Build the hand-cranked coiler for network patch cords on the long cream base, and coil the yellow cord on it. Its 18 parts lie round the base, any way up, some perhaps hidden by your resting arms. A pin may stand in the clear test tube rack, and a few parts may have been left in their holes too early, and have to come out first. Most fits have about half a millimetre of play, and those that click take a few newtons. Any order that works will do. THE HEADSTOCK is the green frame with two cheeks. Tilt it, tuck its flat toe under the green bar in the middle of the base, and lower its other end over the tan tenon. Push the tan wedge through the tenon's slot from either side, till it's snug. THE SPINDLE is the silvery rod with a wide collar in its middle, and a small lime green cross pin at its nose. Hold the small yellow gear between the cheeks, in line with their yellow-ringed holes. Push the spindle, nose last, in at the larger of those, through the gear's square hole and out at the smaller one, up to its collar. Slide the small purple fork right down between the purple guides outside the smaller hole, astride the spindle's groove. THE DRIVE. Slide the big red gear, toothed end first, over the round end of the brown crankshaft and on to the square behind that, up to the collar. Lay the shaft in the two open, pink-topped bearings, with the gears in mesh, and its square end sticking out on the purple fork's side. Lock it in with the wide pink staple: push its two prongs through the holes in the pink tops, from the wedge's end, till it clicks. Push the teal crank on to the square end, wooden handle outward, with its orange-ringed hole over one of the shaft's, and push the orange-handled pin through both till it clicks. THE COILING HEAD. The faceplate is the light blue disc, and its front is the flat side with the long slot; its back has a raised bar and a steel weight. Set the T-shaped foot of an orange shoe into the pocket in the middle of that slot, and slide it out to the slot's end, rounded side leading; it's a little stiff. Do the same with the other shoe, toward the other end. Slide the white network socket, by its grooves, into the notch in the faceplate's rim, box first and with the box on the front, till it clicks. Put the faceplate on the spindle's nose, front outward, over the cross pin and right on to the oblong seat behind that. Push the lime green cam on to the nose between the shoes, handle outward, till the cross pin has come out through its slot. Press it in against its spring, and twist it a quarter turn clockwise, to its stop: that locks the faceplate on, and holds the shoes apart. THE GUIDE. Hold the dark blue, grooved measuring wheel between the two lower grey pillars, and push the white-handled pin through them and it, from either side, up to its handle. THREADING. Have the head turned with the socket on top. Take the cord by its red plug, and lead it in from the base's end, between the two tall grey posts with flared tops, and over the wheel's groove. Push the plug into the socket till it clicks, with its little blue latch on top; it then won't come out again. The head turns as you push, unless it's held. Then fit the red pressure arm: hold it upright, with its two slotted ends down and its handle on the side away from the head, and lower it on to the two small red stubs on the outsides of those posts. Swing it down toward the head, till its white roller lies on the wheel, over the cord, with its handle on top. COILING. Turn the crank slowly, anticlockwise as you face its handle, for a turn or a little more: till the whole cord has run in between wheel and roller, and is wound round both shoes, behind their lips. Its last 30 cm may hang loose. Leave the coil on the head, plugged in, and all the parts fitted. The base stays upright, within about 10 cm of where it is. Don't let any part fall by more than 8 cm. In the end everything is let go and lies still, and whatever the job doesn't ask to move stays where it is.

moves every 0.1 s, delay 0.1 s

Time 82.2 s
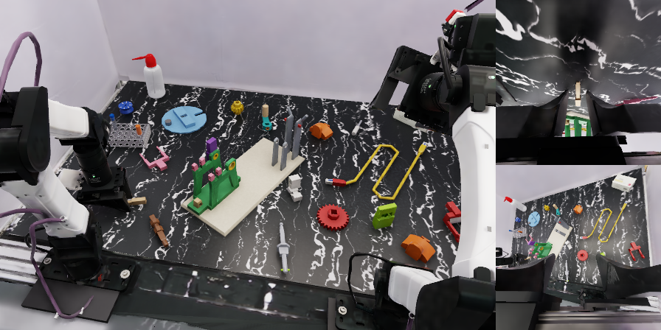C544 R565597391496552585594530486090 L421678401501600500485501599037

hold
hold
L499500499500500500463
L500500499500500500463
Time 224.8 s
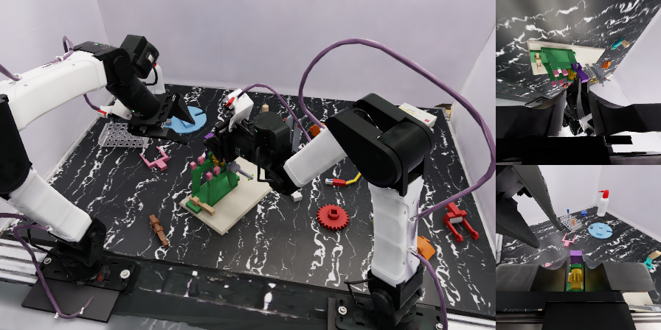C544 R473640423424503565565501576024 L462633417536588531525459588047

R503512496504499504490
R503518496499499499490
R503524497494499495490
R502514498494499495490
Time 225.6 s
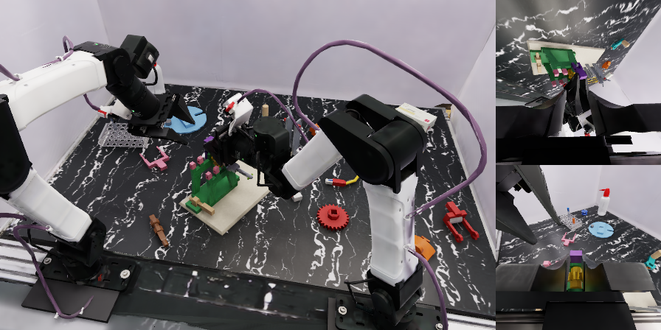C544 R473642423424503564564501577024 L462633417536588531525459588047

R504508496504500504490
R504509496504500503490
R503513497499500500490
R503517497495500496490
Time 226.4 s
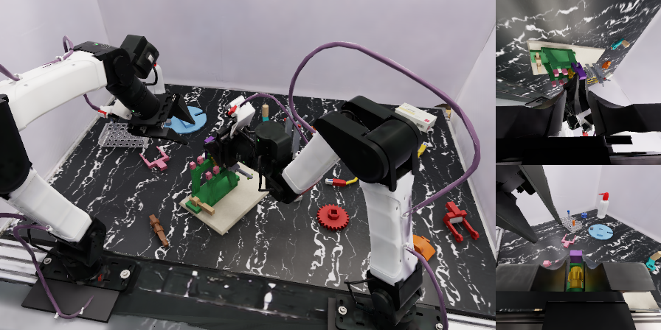C544 R473642423423499564564500577024 L462633417536588531525459588047

R502512499495500496490
R502512498498500498490
R503512498
R503512498
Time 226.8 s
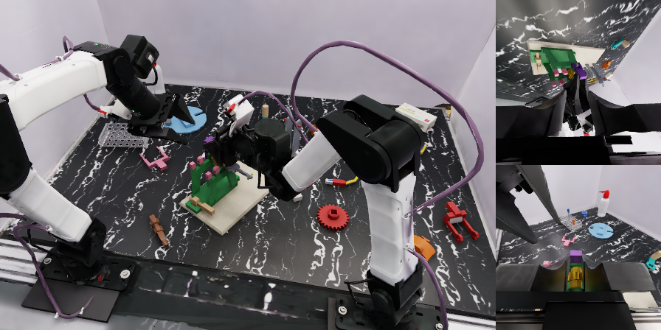C544 R473642423423501564564501577024 L462633417536588531525459588047

R503512498
R503512498
R503512498
R503512498
R503512498
R502512498498500498490
R502511498497500498490
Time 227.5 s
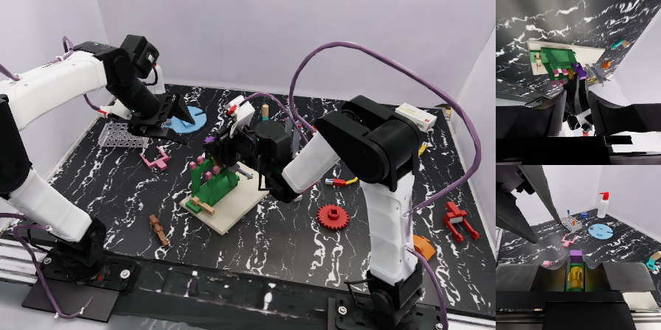C544 R473642423423499564564500577024 L462633417536588531525459588047

R502511499497500498490
R502511499497500497490
R502511499497500497490
R502511499497500497490
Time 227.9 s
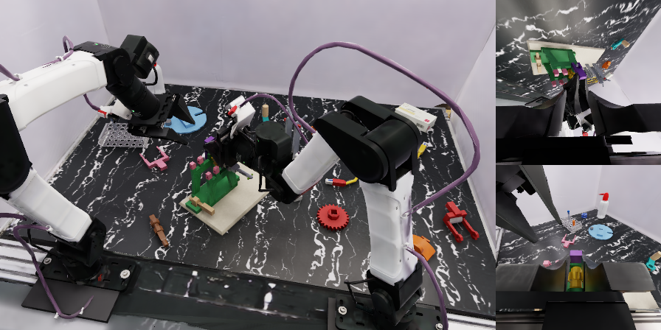C544 R473642423423498564564500577024 L462633417536588531525459588047

R502511499496500497490
R502511499496500497490
R501511499497500497490
R501509499497500498490
R501509499497500498490
R501509499497500498490
R501509499497500498490
R501508499498500498490
R501508499498500498490
R501508499498500498490
R501508499498500498490
R501508499498500498490
R501508499498500498490
R501508499498500498490
R501504499499500499522
R500501500500500500522
R500501500500500500521
R496492499503499502500
R495492498503498502500
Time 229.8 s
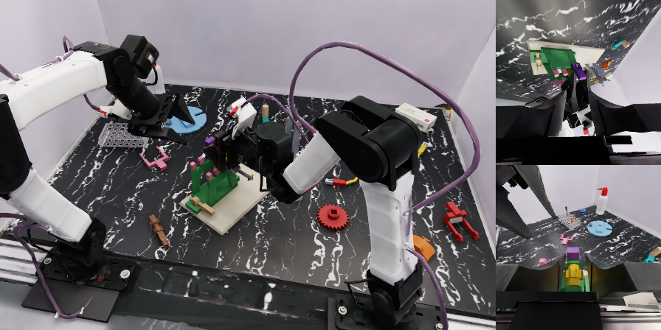C544 R475645423424502565566501576044 L462633417536588531525459588047

R495492498503498502500
R495492498503498502500
R495492498503498502500
R495492498503498502500
R495492498503498502500
R495492498503498502500
R495492498503498502500
R495492498503499502500
R495492498503499502500
R495492498503499502500
R504489492503499502500 L493511491499507505495
R513486486503499502500 L486521482497514510495
R513487486503499502500 L487521482497513510500
R517485484503499501500 L483525478496516511500
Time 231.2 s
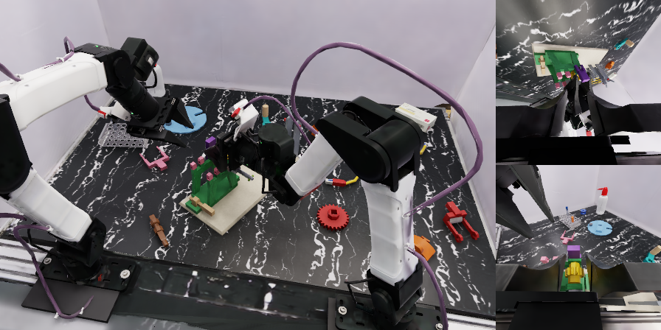C544 R477645420424502565565502576044 L460636414534590527533462586043

R519482486504500501500 L481528477496517513500
R516482489504500501500 L477534474496520515500
R510482494505500501500 L475535472495521516500
R504482501505500502500 L475535472496522516500
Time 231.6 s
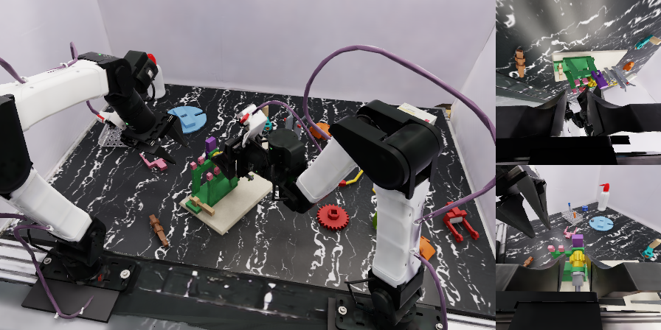C544 R481650414423511563564504577044 L455645407528594518550470581043

R500464507511501507500 L475535472496523517500
R499460509512501508500 L475535472496523517500
R499460509511501508500 L475534473496522517500
R499461509511501508500 L481524480497517513500
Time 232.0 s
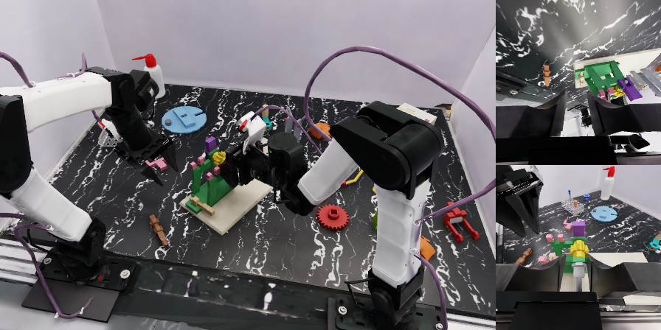C544 R482651414423512563564503577044 L449654401519598510566480573043

R499461509511502508500 L484521482498516511500
R499462508511502508500 L486518485498515510500
R498465507510501508500 L486519484498514510500
R498469507509501507500 L489515488498512509500
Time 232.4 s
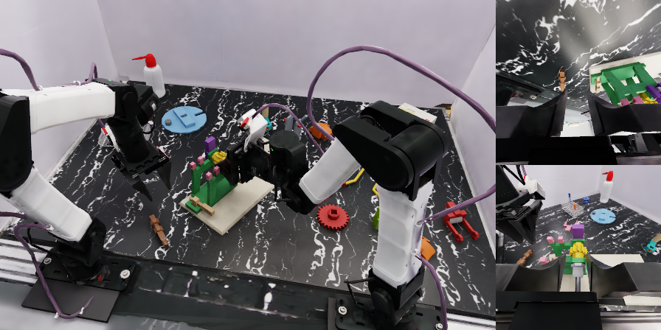C544 R482648414423509563564502577044 L444660395510599504576489564043

R498477506507501506500 L491512490499510507500
R498485504505501504500 L493510491499509506500
R499492501503500502500 L493510491499508505500
R499498500 L494509491499507505500
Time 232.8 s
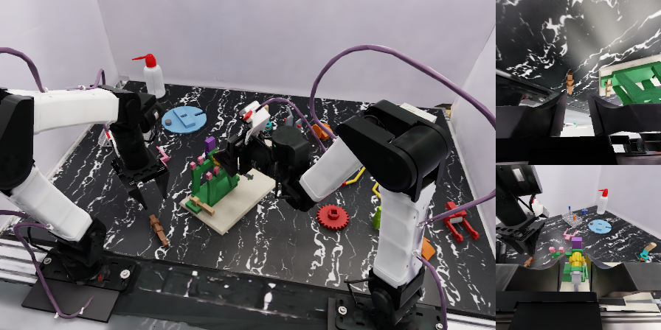C544 R481641416423500564564500577044 L442664392505600501582495557043

L494508492499506504500
R499503500 L494508492499506504500
R500503500 L495508492498506504500
R500503500 L496506494499505504500
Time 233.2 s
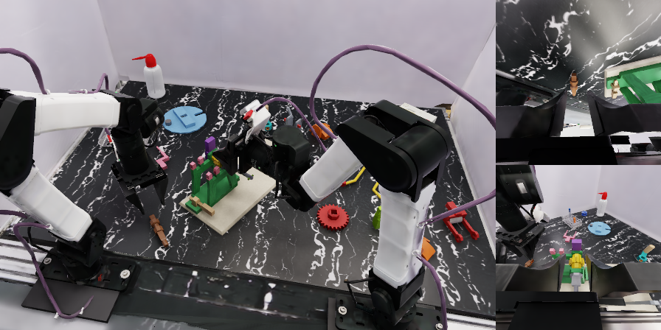C544 R481640416423499564564500577044 L441666390503600500584498554043

R500503500 L497504496500504503500
R500503500 L497502497500503503500
R500503500 L497502498500503503500
R500503500 L497501498500503503500
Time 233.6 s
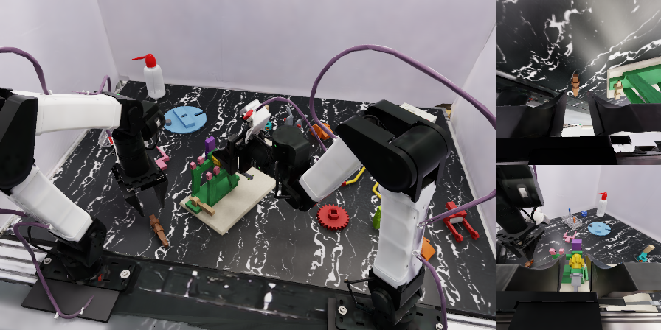C544 R481640416423499564564500577044 L441667390502600499585499553043

R500503499 L497501498500503502500
R500504499 L498501498
R500504500 L498501499
R500504499 L499500499
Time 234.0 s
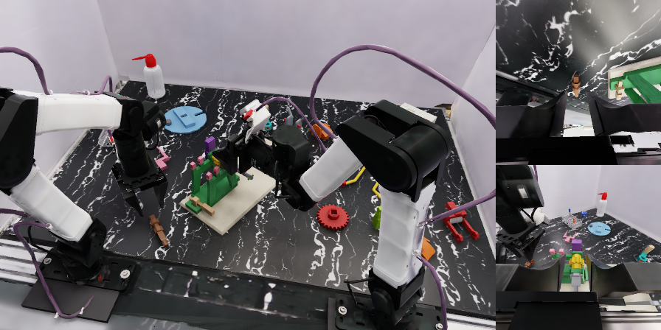C544 R481640416423499564564500577044 L440667390501600499586499552043

R500504499
R500503500
R500503500
R500503500
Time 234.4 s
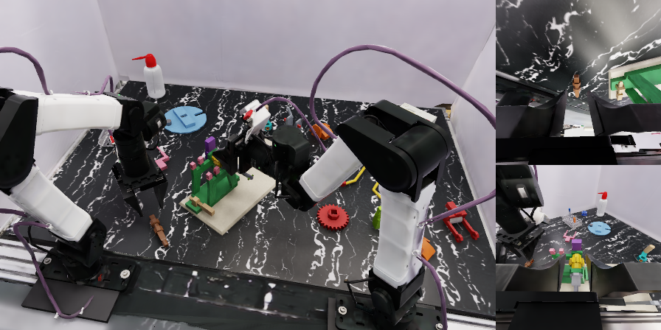C544 R481641416423500564564500577044 L440667390501600500586500551043

hold
hold
L501507502501500499500
L502513505503500499500
L502513505503500499500
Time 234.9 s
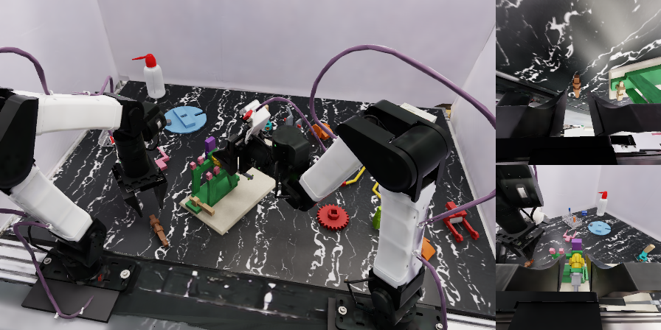C544 R481641416423500564564500577044 L440668389501600500586500551043

L503513507503500499500
L503512507503500499500
L503513506
L502512504
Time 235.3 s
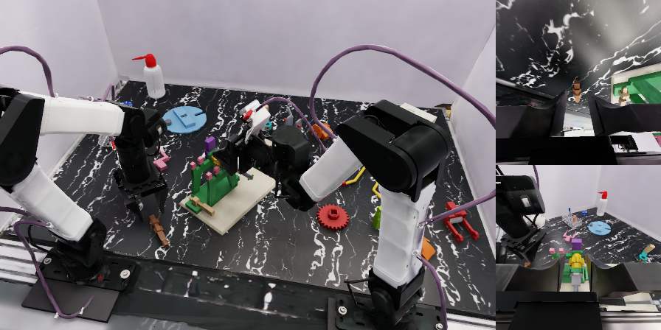C544 R481641416423500564564500577044 L440672390501600500586499551043

L501510503501500500500
L500509501500500500500
L500508501
L499508500499500500500
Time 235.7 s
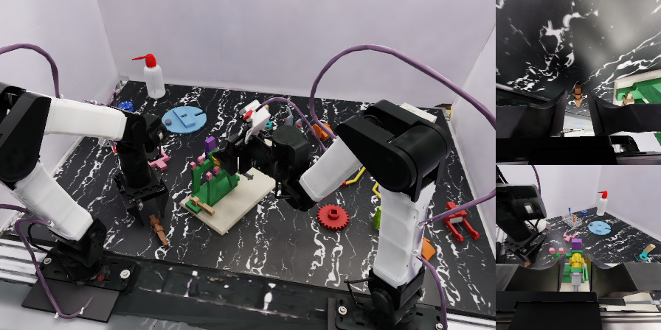C544 R481641416423500564564500577044 L440676389500600500586500551043

L500506501
L501504502
L501502502
L501500502
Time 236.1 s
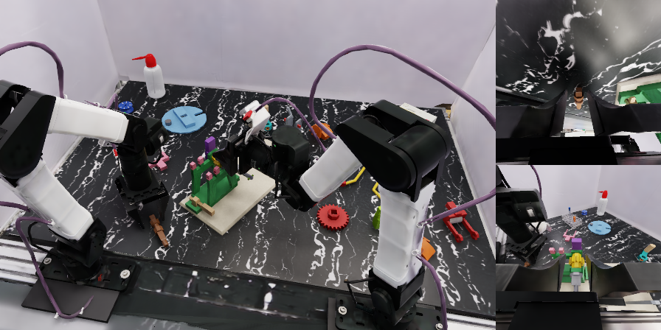C544 R481641416423500564564500577044 L440677389500600499586500550043

hold
hold
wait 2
L501500501500499500460
L501500501500499500460
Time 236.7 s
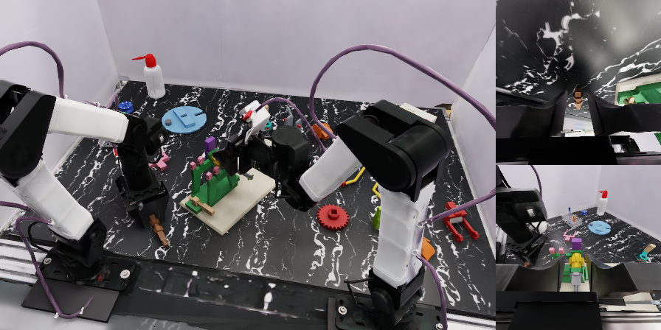C544 R481641416423500564564500577044 L440677389500600500586500550030

L501500500500499500471
L501500500500500500481
L500500500500500500481
L500500501500499500481
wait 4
L500500500500500500524
L500500500500500500524
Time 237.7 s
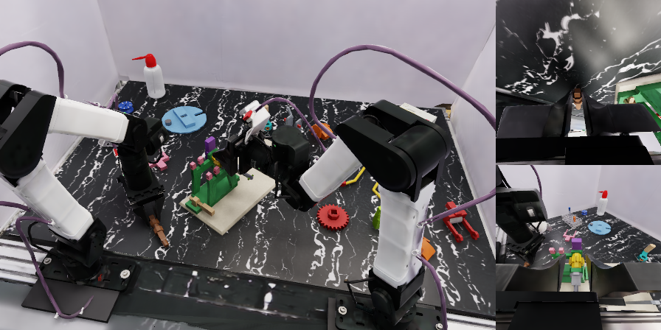C544 R481641416423500564564500577044 L440677389500600500586500550020

L500500500500500500523
hold
hold
hold
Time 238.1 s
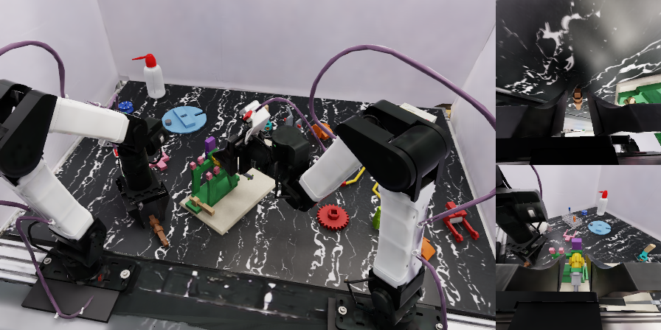C544 R481641416423500564564500577044 L440677389500600499586500550042

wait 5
L499492497499500500500
L498485494497500501500
L498479495
L500474497
L502473502501499499500
L504473504502499499500
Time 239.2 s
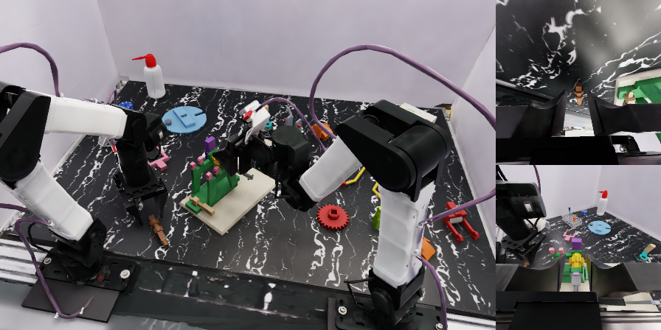C544 R481641416423500564564500577044 L440673388499600498586502550042

L502480503
L502487501
L500493499
L500494499
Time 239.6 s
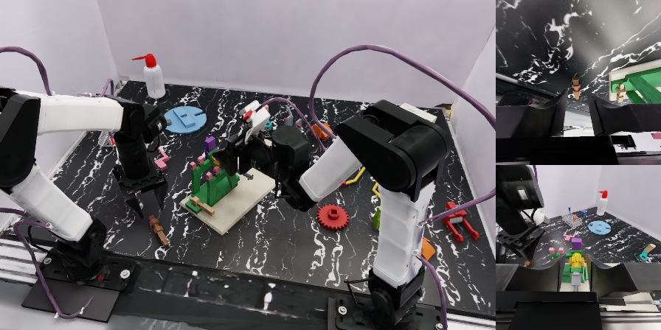C544 R481641416423500564564500577044 L440669390500600500586500551042

L500494500
L501494500
L501495501
L501496501
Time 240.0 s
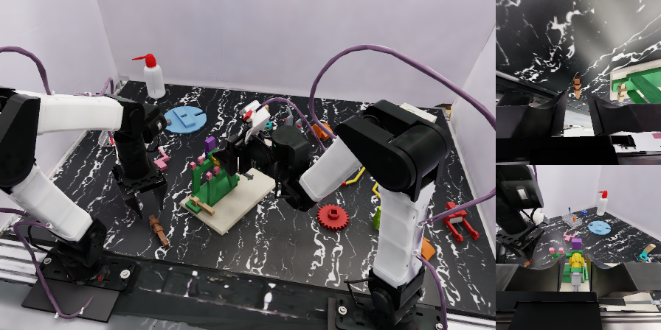C544 R481641416423500564564500577044 L440668389500600499586501552042

L501498500
hold
hold
hold
